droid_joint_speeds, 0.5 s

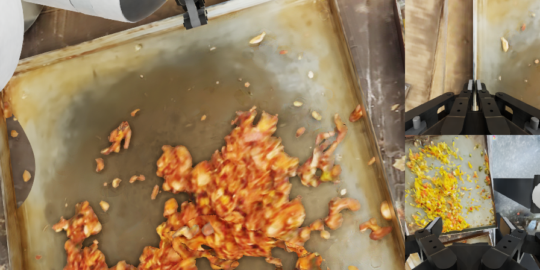R joints -1 -41 -1 -153 -1 112 45, 332 -285 324, 0 0 -100, -100 3 0, 85. L joints 1 39 -10 -103 10 141 15, 643 171 41, -1 -1 -100, -96 -27 1, 4. Camera 284 34 754, 26 16 -95, 4 -99 -16

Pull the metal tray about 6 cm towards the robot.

[0.00, 0.00, 0.00, 0.00, 0.00, 0.00, 0.00, 0.00, 0.01, -0.19, -0.01, -0.33, 0.00, 0.14, -0.02, 0.99]
